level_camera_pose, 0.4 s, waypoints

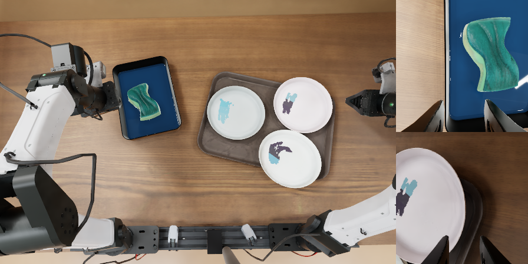R 440 686 312, -36 82 45, 93 33 14, 26. L -246 664 298, 14 95 29, 95 -21 23, 35. Camera 790, -1 95 30, 100 1 0
R610672328464582545593533514026 L438666324514595529595479523035

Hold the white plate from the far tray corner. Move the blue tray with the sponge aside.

R604687335462579548592535516027 L436683329514595529596479521034
